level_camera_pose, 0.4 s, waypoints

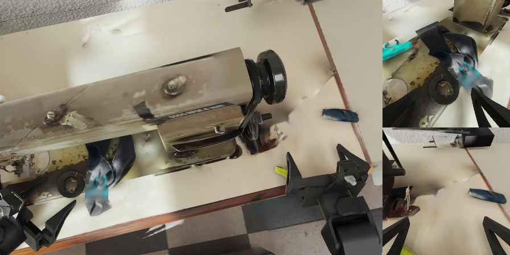R 244 638 113, -14 39 91, 99 -2 16, 99. L -256 636 37, 53 51 68, 79 0 -61, 71. Camera 677, 0 97 25, 100 0 0
R561659278486539591599498516099 L436659259553551568579500439071

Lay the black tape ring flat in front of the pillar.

L432662260556553564575500434073
